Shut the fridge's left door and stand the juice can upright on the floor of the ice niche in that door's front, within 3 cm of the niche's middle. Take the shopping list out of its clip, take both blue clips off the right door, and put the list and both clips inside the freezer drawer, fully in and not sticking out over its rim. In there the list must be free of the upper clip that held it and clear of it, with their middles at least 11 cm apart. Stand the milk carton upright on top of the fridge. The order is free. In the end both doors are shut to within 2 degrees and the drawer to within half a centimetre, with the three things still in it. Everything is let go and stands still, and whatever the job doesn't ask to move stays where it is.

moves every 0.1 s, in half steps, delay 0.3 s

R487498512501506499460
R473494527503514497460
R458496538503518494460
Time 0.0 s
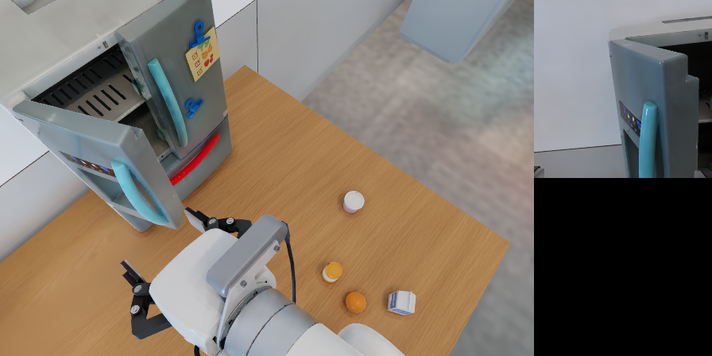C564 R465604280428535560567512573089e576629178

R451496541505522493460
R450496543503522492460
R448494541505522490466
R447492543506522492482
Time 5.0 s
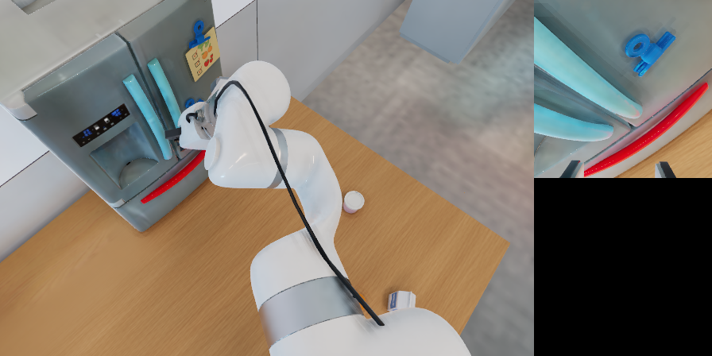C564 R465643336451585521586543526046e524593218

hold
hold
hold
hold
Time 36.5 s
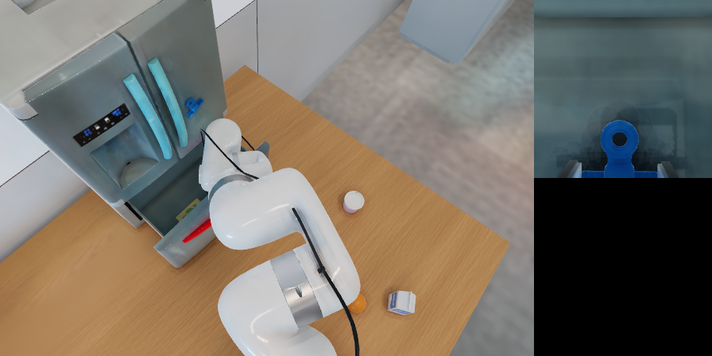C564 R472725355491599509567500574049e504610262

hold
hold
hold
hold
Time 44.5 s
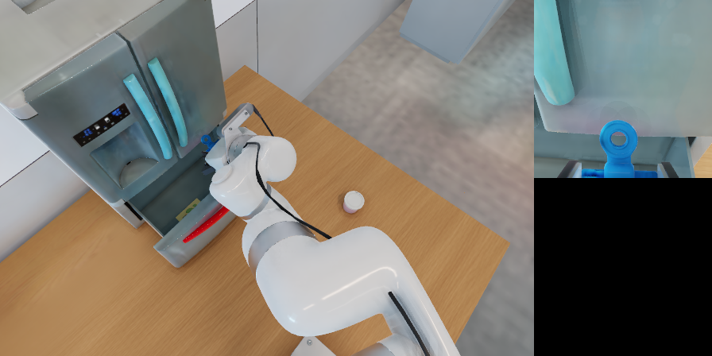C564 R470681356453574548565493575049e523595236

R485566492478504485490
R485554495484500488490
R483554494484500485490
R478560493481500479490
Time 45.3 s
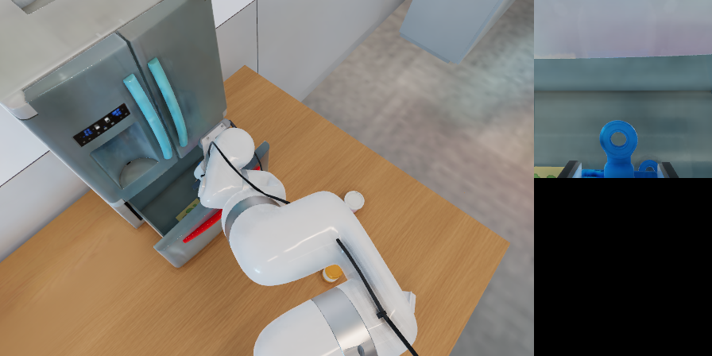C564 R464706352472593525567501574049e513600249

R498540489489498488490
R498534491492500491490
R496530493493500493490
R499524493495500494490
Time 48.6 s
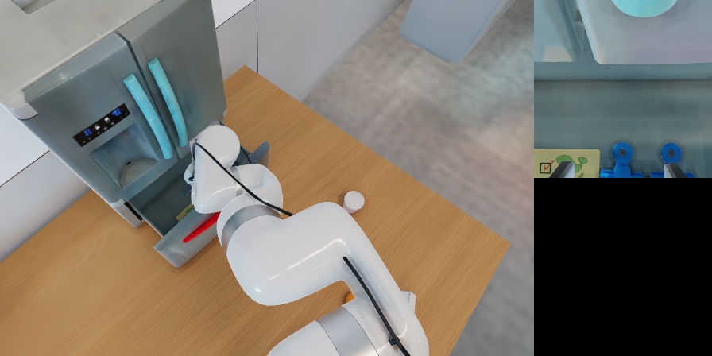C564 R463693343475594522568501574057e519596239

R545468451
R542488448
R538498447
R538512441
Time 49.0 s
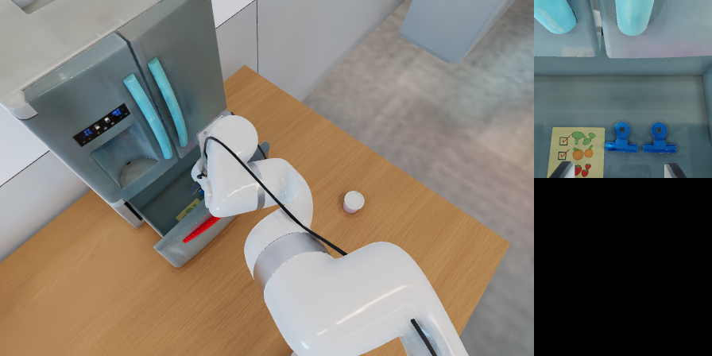C564 R472680335475594523568500574057e528593226

R538518438
R525512462
R515532475
R517556477
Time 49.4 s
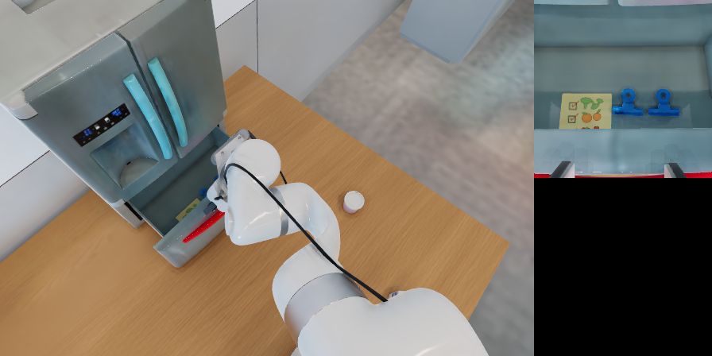C564 R481681324475594523568500573057e535593216

R521572467
R515544478
R503546492
R494558505
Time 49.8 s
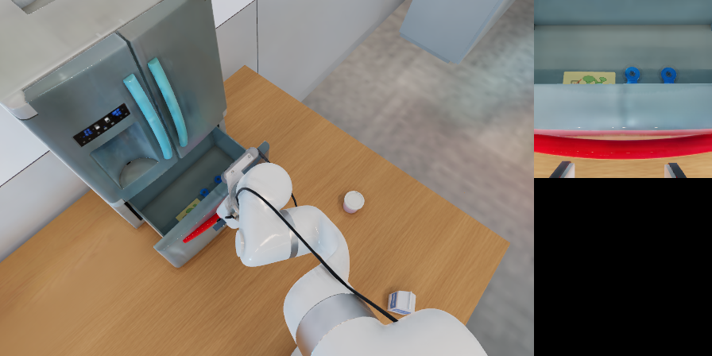C564 R484690319474594524568500574057e536594213

R497550494
R485520508
R469502528501500501500
R459502535506498503500
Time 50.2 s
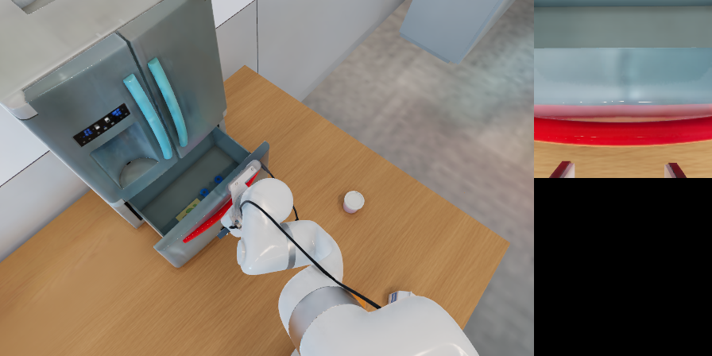C564 R484699319475594523568500574057e534593217

R457502536507498505500
R457500536505498506500
R456500537505498506500
R456500537505500506500
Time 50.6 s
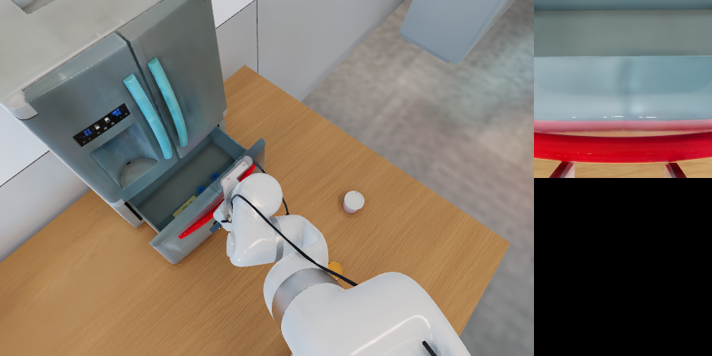C564 R477699325472592526568500573057e530593224

R456500537505500506500
R456500537505498506500
R456500537505498506500
R454500539507500505500
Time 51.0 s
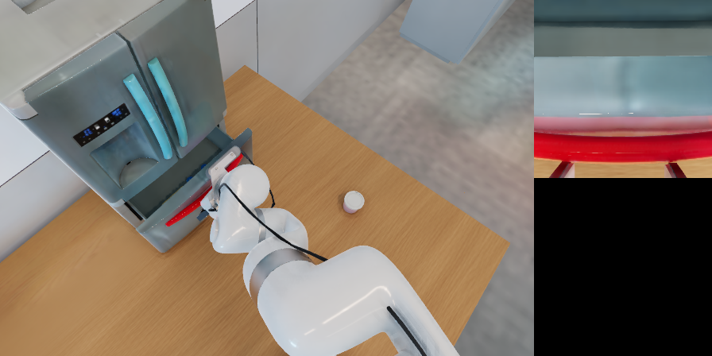C564 R468699333467590530568500573057e524594231

R454500539507500505500
R454500536505498506500
R454500536505498506500
R468500524
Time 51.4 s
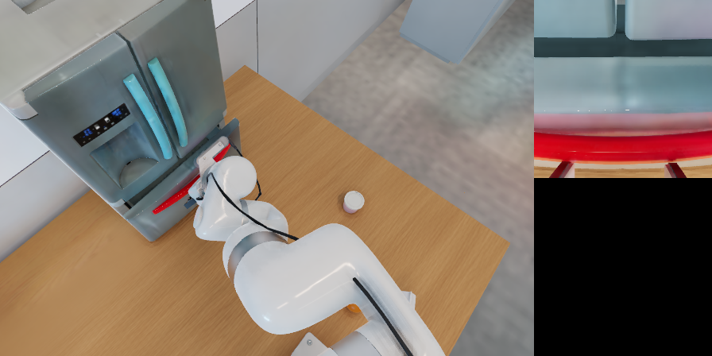C564 R459698342464587534568500573057e518596238

R481502512
R494500505
R496500501
R509486489500500500515
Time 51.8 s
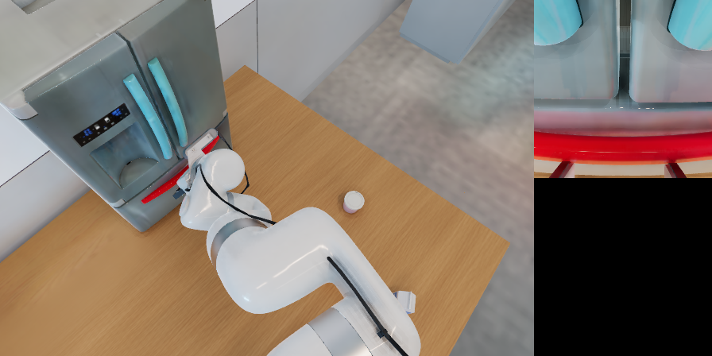C564 R453699347461585536568500574058e515597242

R521476478500500500515
R542460462501500501510
R555452450
R549456459
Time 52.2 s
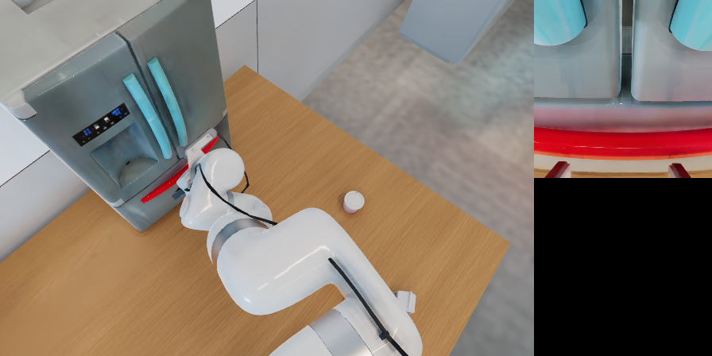C564 R455696345461585536567500574070e517596239

R536466468
R516486482
R504496496
hold
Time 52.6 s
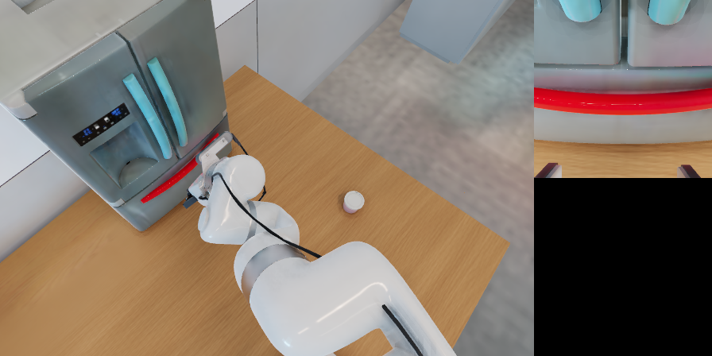C564 R464688336461585536567500574072e525593229

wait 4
R500498497e501500499
R500492497499504501500e503500494
R499484496497508506500e505500487
R497476494497510508500e508498482
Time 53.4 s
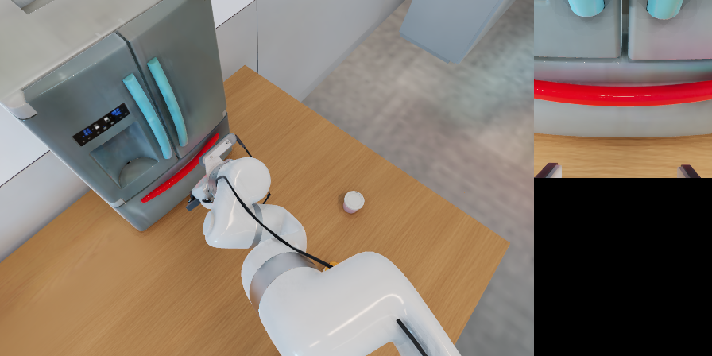C564 R465687336461585536567500574072e527593226

R496468490495512510500e508498476
R496460487494516511500e509500468
R495454486494520511500e509500462
R494450481494520511500e506502456
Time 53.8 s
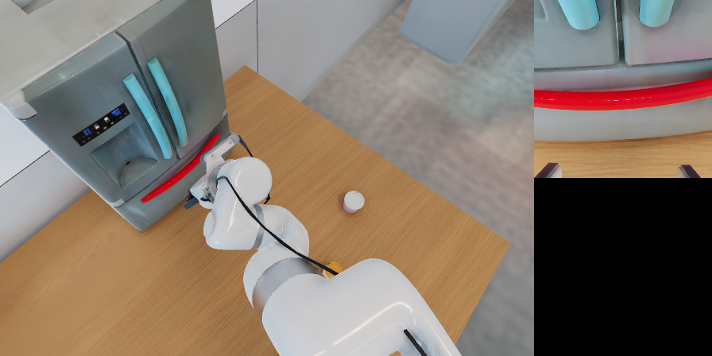C564 R465683334459584536573507568072e528593223

R497450479494522511500e502502452
R498448477494524511500e497506446
R498450474494526508500e492508443
R501454472493530507500e485510438
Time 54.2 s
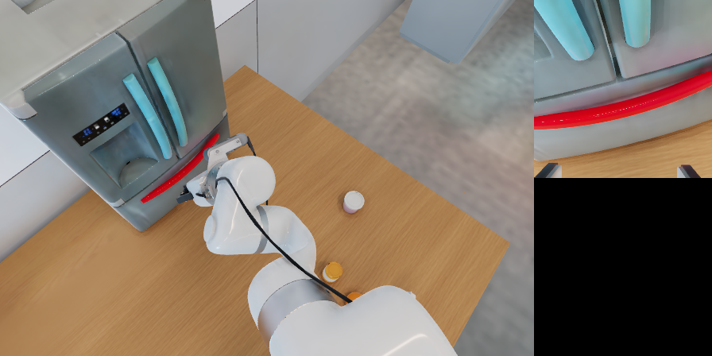C564 R465674331458583538583518553072e529593215

R503462470494532505500e476514435
R506470471494534503500e466518436
R507482469492536500500e456522437
R513492472493540498500e449528441
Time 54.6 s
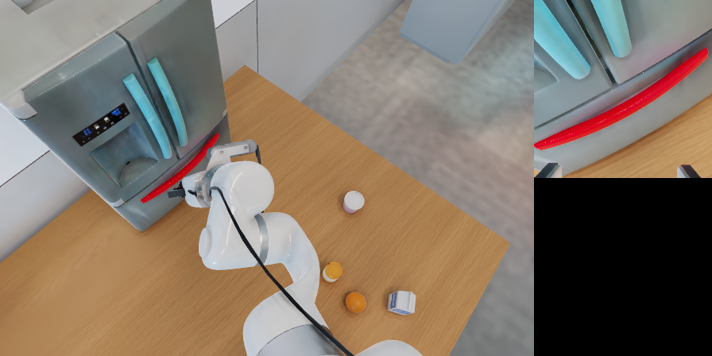C564 R466665326462583542592527529072e526596203

R517506474495542494500e441532443
R521522476493544490500e432538451
R529534479492548488500e423542459
R538546482494552487500e418546469
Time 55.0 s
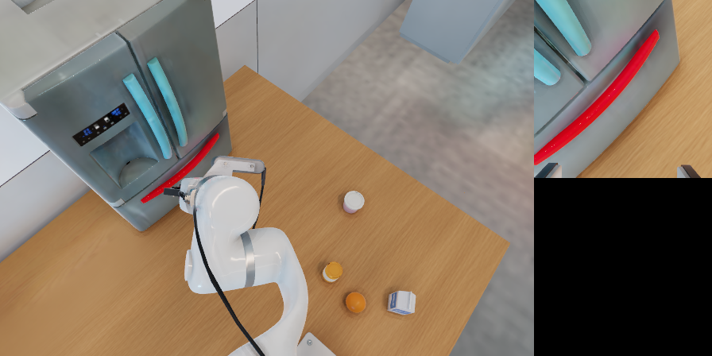C564 R470664320476586545596528496072e515601191

R547558487494554484500e413550479
R556568487494556481500e411554491
R567574488495558480500e412558501
R577578487495558477500e415560510
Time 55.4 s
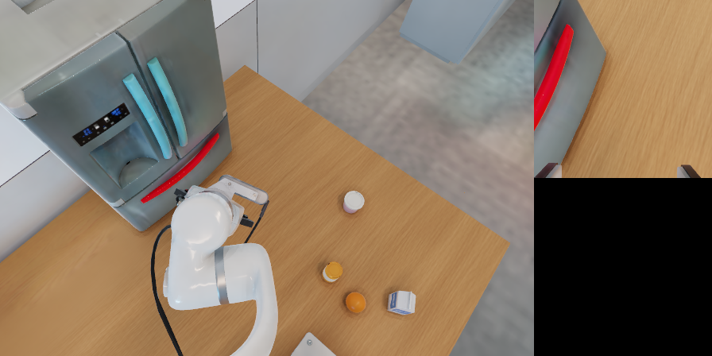C564 R478674317502590544588520456072e499610185

R587580483495560477500e418560520
R592580479497558476500e424562529
R596576475497558476500e429562535
R599572470497556473500e436560542
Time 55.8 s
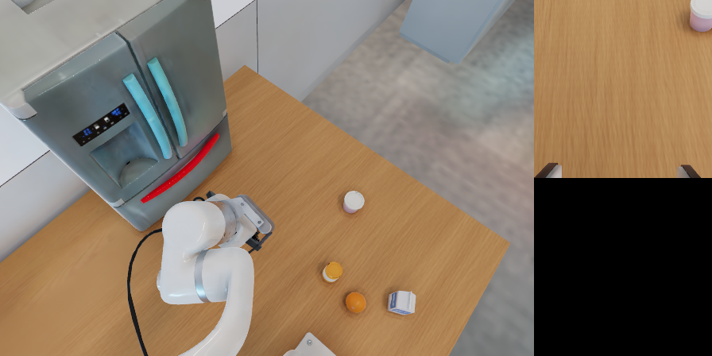C564 R495690314532589532559507420072e482622187

R598566465497552473500e445556544
R594560461498550474500e452554546
R590552459500546476500e460552545
R581544459498540477500e467546541
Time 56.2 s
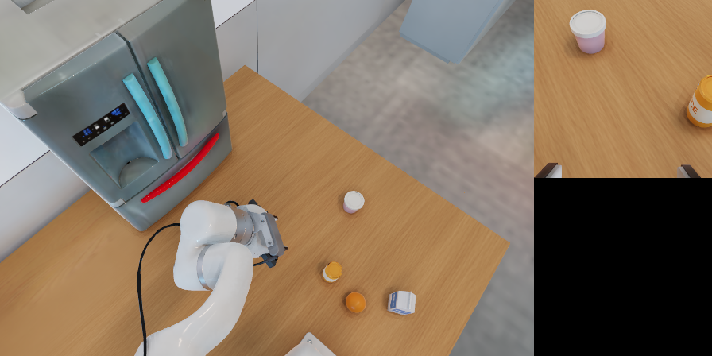C564 R516705307557581511520499402072e468633195

R571536460498536480500e474540540
R558528463498530483500e480534534
R547520468498524486500e486528526
R534514478499516490500e489520518
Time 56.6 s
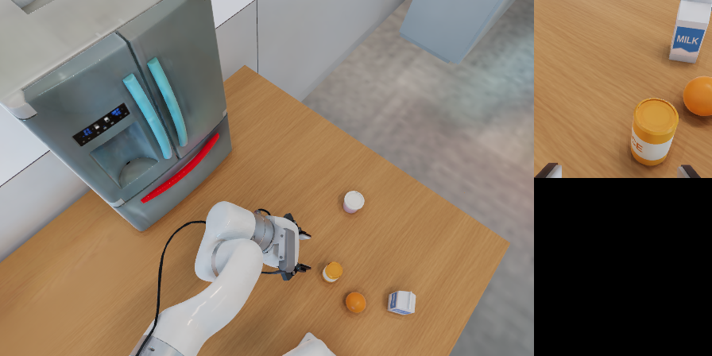C564 R533715299569571490487499401072e461643204

R519508488500508494500e495512510
R507504493e497504503
R501500499
hold
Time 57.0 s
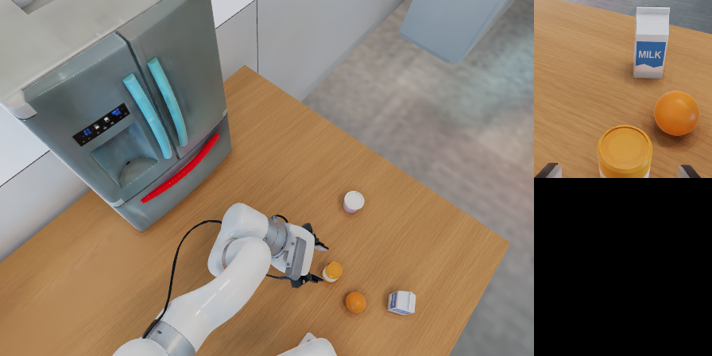C564 R540718294573566481475500403072e458647208

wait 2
R519522494
R539544489
R546548480
R529530484
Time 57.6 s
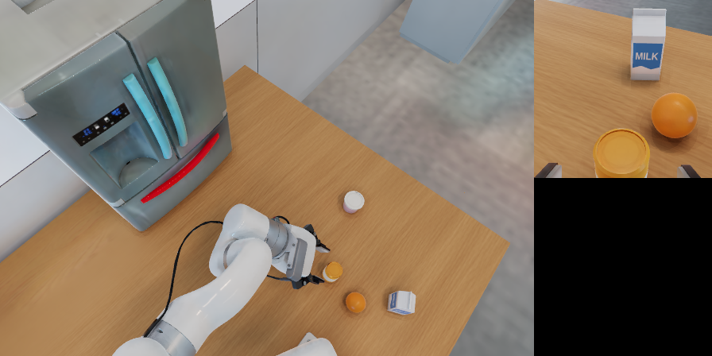C564 R541720294573566482475501403072e458648209

R516516491
R507506496500500500460
R503502497499500499460
R501500499500500500460
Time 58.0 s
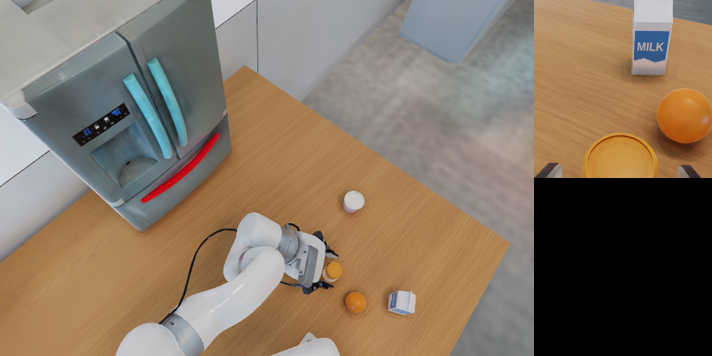C564 R548726292573566481475500403072e457649212

R500500500500500500460
R499500499500500500460
R500500500500500500460
R500500500500500500460
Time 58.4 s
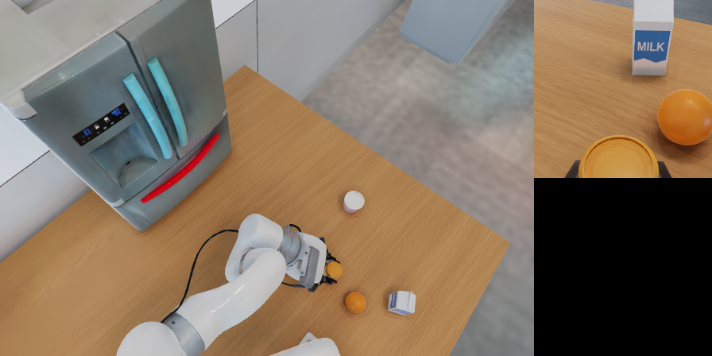C564 R548727291573566481474500403042e457649213

R500482500
R500466500
R500442503
R500426500
R498436504
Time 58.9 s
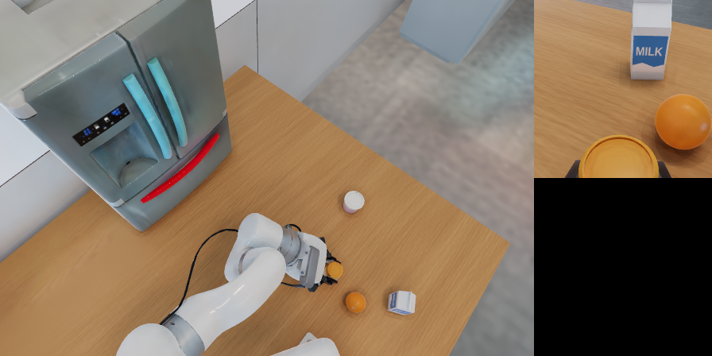C564 R548723291573565481475499403042e458648211

R500452503
R500476503
R500494503
hold
